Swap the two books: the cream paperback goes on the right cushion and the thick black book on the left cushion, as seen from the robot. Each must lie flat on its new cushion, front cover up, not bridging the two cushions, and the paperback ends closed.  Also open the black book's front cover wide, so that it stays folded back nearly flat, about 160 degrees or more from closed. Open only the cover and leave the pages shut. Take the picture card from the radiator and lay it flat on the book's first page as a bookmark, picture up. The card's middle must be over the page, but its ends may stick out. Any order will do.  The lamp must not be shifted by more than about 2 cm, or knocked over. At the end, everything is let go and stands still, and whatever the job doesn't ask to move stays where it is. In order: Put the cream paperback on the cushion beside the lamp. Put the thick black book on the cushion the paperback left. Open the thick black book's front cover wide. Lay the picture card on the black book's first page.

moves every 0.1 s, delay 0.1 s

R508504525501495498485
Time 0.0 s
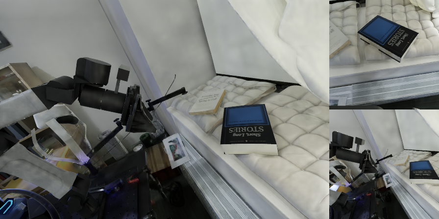C525 R470553345572567517521501402074

R517508550501490497485
R521517570501486498482
R522527572501487501488
R522528570500488501479
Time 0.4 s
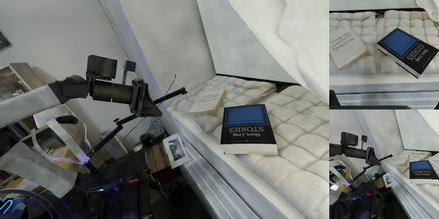C525 R476553365573561531537502407038

R522523570501488500491
R523520571501488499478
R523521571500487499492
R522524572500487499478
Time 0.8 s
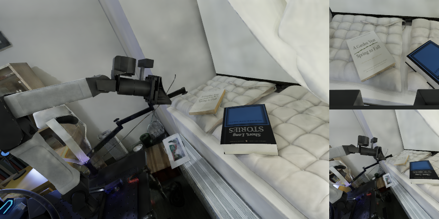C525 R485557390571556543551502414008

R522525573500486499491
R513522548499490500500
R504518524498494501500
R500513507498497502500
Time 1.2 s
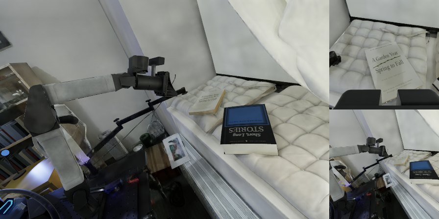C525 R490561406567554551560501420000

R501510505498498502500
R500510505498498502500
R499513504498498502500
R498515503498498503500
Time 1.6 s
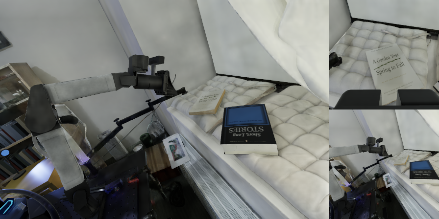C525 R491560407567553551560501420000

R498513503498498503500
R498508502
R498504501
hold
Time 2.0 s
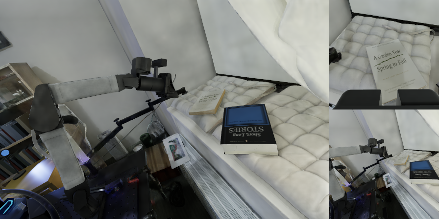C525 R491564408565556551561501421000

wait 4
R514504500501501499500
R528510501
R540515501501500498500
R532512497
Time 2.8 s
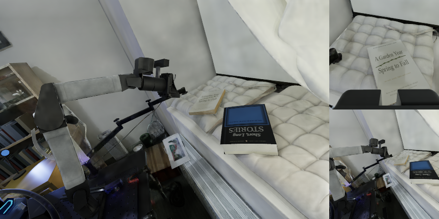C525 R495567411564556553563501422000

R535509493
R540505496503501497500
R547506498503501496500
R535508495502501497500
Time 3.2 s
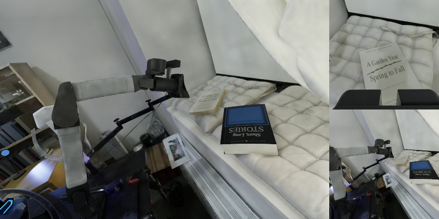C525 R506571411565554553563501422000

R534511494
R538510497502501497500
R546510497503501497500
R535509493
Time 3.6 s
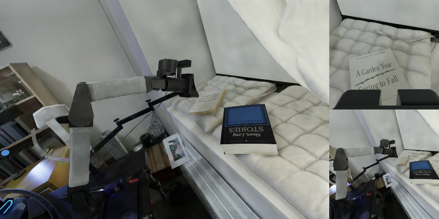C525 R516575412566552554563501422000

R535512493
R538512496501501498500
R542512499501500497500
R540520501
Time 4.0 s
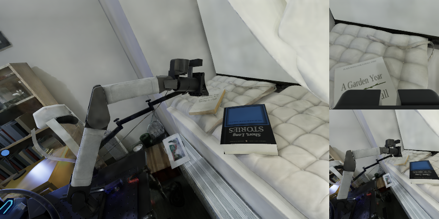C525 R527578414567550555563501422000

R539524504
R532524506
R526522505
R516519500
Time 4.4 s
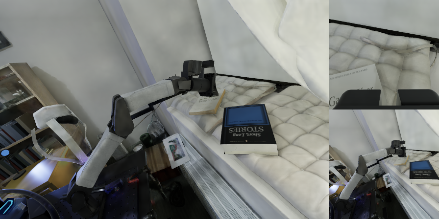C525 R537586418566551555563501423000

R511516497
R500511496500502500500
R488515495498502504500
R478510493496502507500
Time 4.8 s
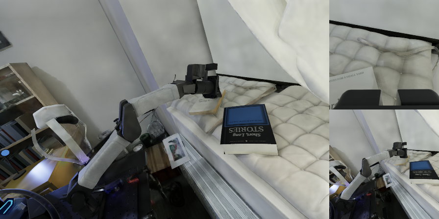C525 R539588419568548556563500423000

R473511494494502509500
R471511499493502509500
R468511503493502510500
R467508505494501510500
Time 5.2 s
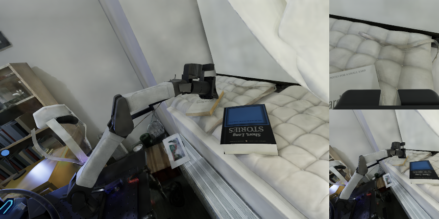C525 R533588417566554552562499422000

R468506506494501510500
R475505505496500508500
R483493505498501506500
R490480505500501504500
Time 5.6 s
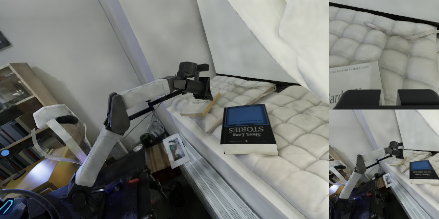C525 R526588418562562548562499422000

R495481506
R504485506503501498500
R503499500
R501509498500502503500
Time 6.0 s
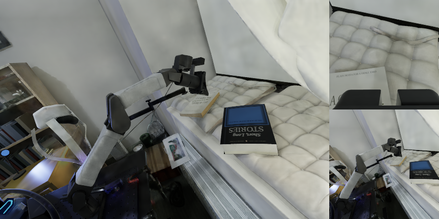C525 R525580420562561549563499422000

R502510498501502503500
R502509498
R502506498
R502503498
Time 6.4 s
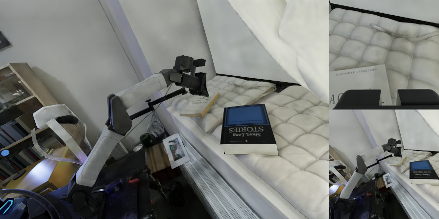C525 R525582420561562549562500422000

R501504498
R501504499
R500503499
R500502499
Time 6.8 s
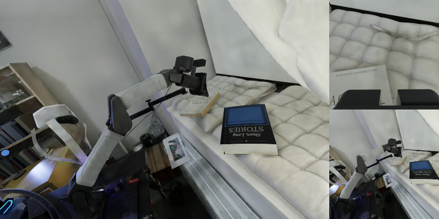C525 R525583420561562549562501422000

hold
hold
R491496496510510500500
R483491494521520501500
R470481487528527505514
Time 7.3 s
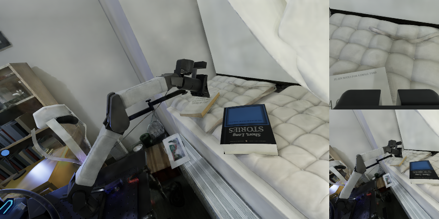C525 R524588421565557551557508418000

R469461486533531504505
R467461490535533504507
R463461494537533505500
R448467502540532507527
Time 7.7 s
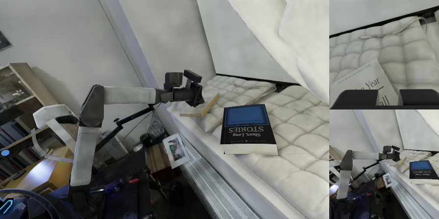C525 R514585416577546545529537412010

R437472507542532508520
R430477508543532510534
R430479508544532510521
R441483505545530507528
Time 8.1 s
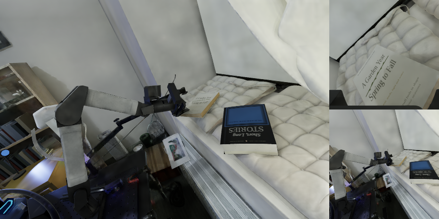C525 R490584420584538538500570429056

R448493502545528506514
R470504497542523501511
R488509494540519496500
R503524493536515493500
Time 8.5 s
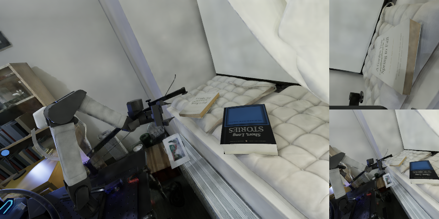C525 R477582424592518536492596472073

R506547491529512494500
R502541493516507499500
R500522496506504501500
R501491502505503499500
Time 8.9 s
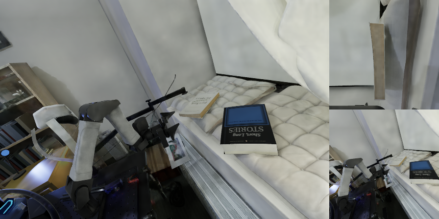C525 R478597421595509530493600493073

R501483503505502497500
R501486504504502498500
R501487504503501498500
R501487504503501498500
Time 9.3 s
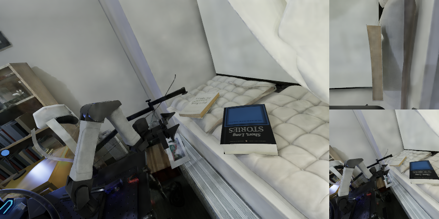C525 R478597421595508529493600495073

R502487503503501498500
R502488503502501498500
R502489502
R501491502
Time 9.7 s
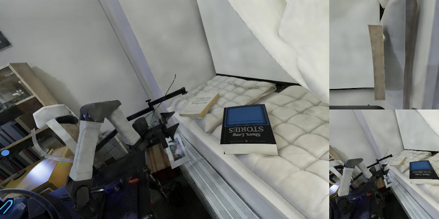C525 R478596421596507528494600497073

R501493501
R500496501
hold
hold
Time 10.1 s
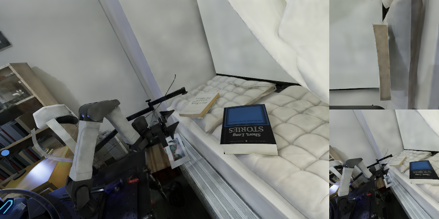C525 R478594421596505528495600498073

hold
hold
R507501501
R514500501499499501500
R520500502
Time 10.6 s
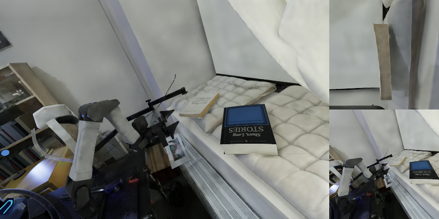C525 R479594423596506528495600498073

R523500500500499502500
R525500498
R521502498
R517502499500498501500
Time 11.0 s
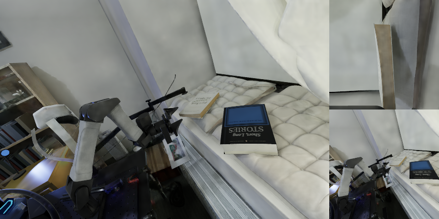C525 R486592423596506528494600497073

R511506499500498502500
R510509498499498502500
R511508497
R513508497
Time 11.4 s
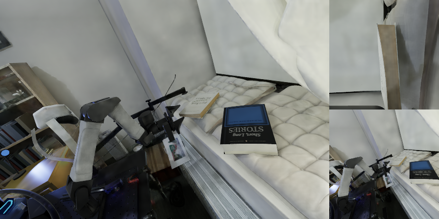C525 R488591424595506529494600498073

R514510496499499503500
R513512496499499503500
R509512496499499503460
R506511496500499502460
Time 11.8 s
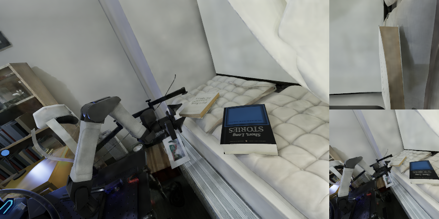C525 R491591425595507530494600497059

R504513496499499502460
R504512496500499502463
R504512495500500502479
R504512495500500502481
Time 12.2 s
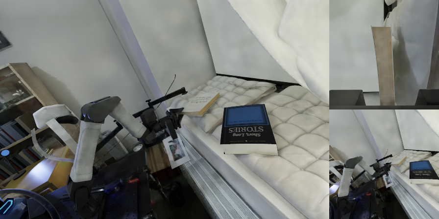C525 R491591425595507530493600497019

R504513495499500502482
R503512496499500502482
R502512497
R501512497
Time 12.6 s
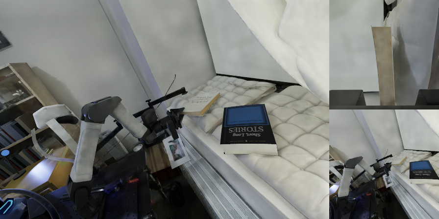C525 R492591424595507531493600498019

R500511497
R500510497
R500509497498501502490
R500509497
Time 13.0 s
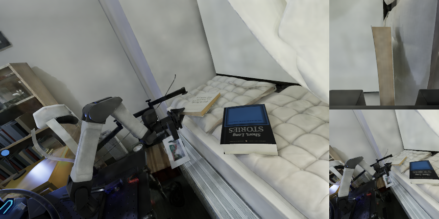C525 R492592424595507531493600499019

R499508498
R499508498
R499508498
R499507498
R499507498
R499507498
R499507498
R499506499
R499506499
R499505498
R499505499
R499505499
R499504499
R499504499
R499504499
R499504499
R499503499
R499503499
R499503499
R499503499
R500503499
R499503499
R499503499
R500502499
R500502499
R500502499
R500502499
R500502499
R500502499
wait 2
R500489499500500499490
R500478499500500497490
R500465500501500496490
R500453500501500495490
R501445501502500493490
R502437502504500491490
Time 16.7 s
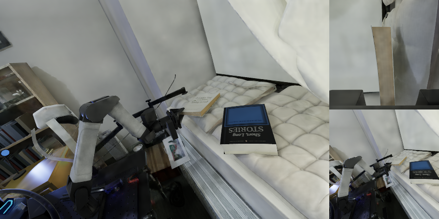C525 R491590423595510531491599496019

R503440503505500490490
R503444503506500490490
R503446504507500490490
R503446504507500490490
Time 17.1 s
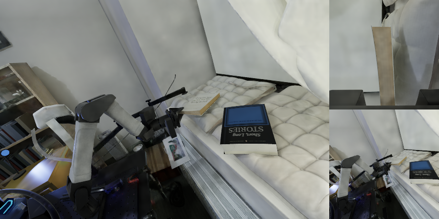C525 R491589423595512530490599493019

R504446504507500490490
R504446504507500490490
R504447504508500490490
R503451504508499491490
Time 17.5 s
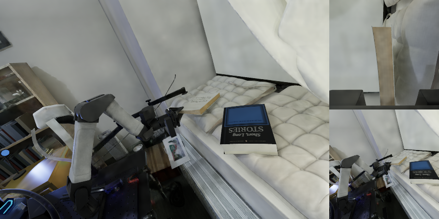C525 R491588423595511530491599491019

R503453504509499492490
R503456505509499493490
R502462506509499494490
R501473506507499495490
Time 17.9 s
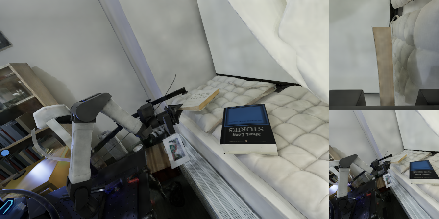C525 R492581422595507530495600493019

R501485506505499497490
R501492506504499499490
R500494506503499499490
R500495505503499499490
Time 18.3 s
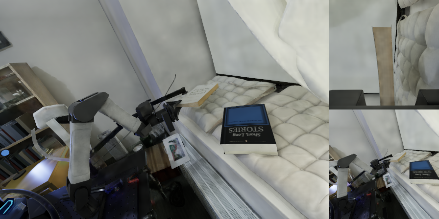C525 R492578423595503530497600497019

R499498504
R499501502
R499502502
R499503501
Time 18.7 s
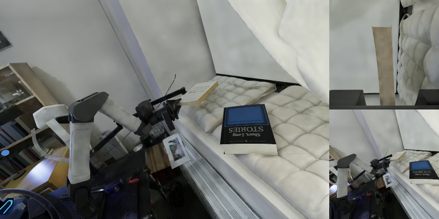C525 R492576423595502530498600499019

R500503501
R500503500
R500503500
R500503500
R500503500
R500504500
R505503485499501501490
R510503471499502501490
R513504460499503501490
R509504464498504502490
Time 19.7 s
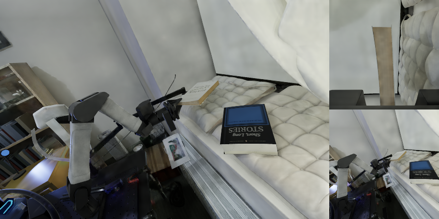C525 R495577419596501529499600499019

R507501463499504502490
R506494462500503500490
R506493459500502500490
R505494467
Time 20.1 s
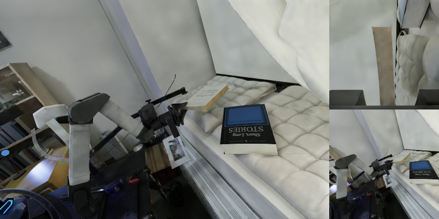C525 R500578407597503524497600499019

R505496465500502500490
R504497465500501500490
R505497460499501501490
R503497469
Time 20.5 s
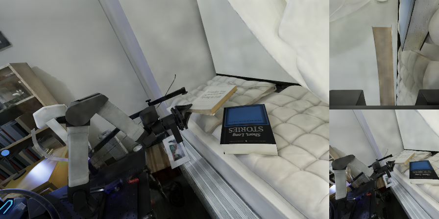C525 R504577396598503520497600499019

R504495467500502501490
R503496466500501501490
R504498461500501501490
R502499469
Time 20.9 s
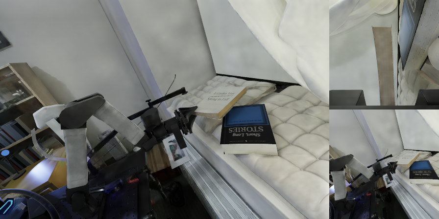C525 R508576385599503516497600500019

R502499468499502501490
R502498467500501501490
R504497462500501501490
R502497469
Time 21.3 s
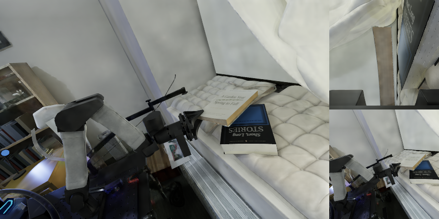C525 R512576374599503511497600500019

R502499468500501501490
R502500468499500501490
R502501467499500501490
R505502460499502501490
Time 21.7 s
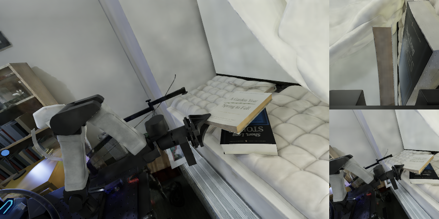C525 R516576363600503508497600500019

R507502459499503501490
R507503463
R508503464500501501490
R511504464500501501490
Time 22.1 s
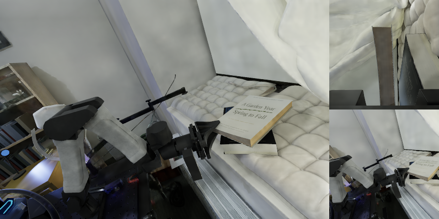C525 R519576348600503502497600501019

R512506466499501502490
R513511464499502503490
R512518463499502504490
R511521464500501505490
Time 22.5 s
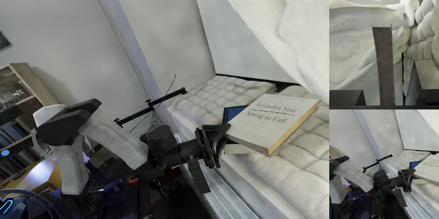C525 R524572336600499497501600501019

R512522463500502506490
R513520463500502505490
R512517465500501504490
R512521464500501504490
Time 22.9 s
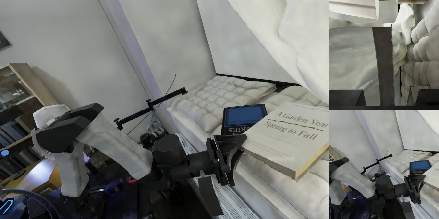C525 R528574323600501493499600501019

R512527464500501504490
R508527475500501505490
R503536486500500505490
R501539496500499505490
